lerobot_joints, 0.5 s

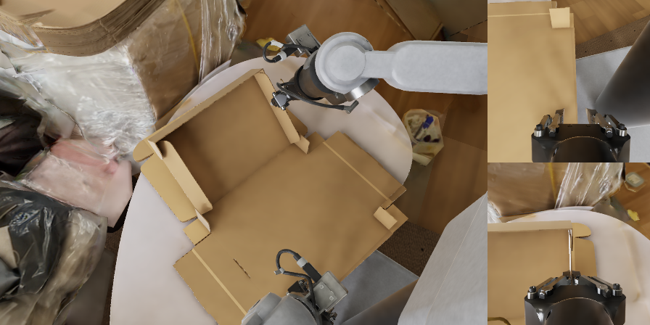R joints -64 54 6 103 78 -38 55, 448 -277 100, 48 -10 -87, -23 -97 -1, 2. L joints 15 -49 88 -107 -20 26 8, 134 6 21, -11 -47 -88, -97 25 -1, 39. Camera 171 215 850, 28 -38 -88, -81 -59 0
{"right_j1.pos": -63.5, "right_j2.pos": 53.9, "right_j3.pos": 6.3, "right_j4.pos": 103.3, "right_j5.pos": 77.9, "right_j6.pos": -38.2, "right_j7.pos": 55.2, "right_grip.pos": 3, "left_j1.pos": 14.6, "left_j2.pos": -49.2, "left_j3.pos": 87.8, "left_j4.pos": -106.6, "left_j5.pos": -19.9, "left_j6.pos": 25.9, "left_j7.pos": 8.4, "left_grip.pos": 44}

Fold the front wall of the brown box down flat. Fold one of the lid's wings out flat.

{"right_j1.pos": -52.7, "right_j2.pos": 54.7, "right_j3.pos": -0.7, "right_j4.pos": 87.9, "right_j5.pos": 83.4, "right_j6.pos": -39.9, "right_j7.pos": 52.4, "right_grip.pos": 28, "left_j1.pos": 12.6, "left_j2.pos": -49.4, "left_j3.pos": 89.7, "left_j4.pos": -107.5, "left_j5.pos": -21.9, "left_j6.pos": 26.4, "left_j7.pos": 7.5, "left_grip.pos": 45}
